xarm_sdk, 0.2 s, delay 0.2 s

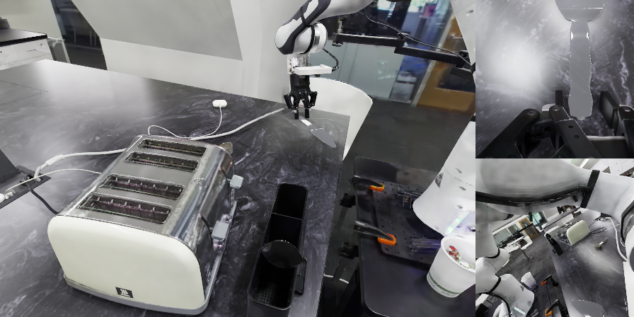R 415 -369 15, -27 36 -89, 81 59 0, 43. Camera 383 631 464, 23 -79 -57, -95 -30 4
arm.set_servo_cartesian([415.2, -368.7, 14.5, 179.9, -26.7, 126.4])
arm.set_gripper_position(412)

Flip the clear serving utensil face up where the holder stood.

arm.set_servo_cartesian([415.8, -369.1, 14.5, 179.8, -26.3, 126.4])
arm.set_gripper_position(409)
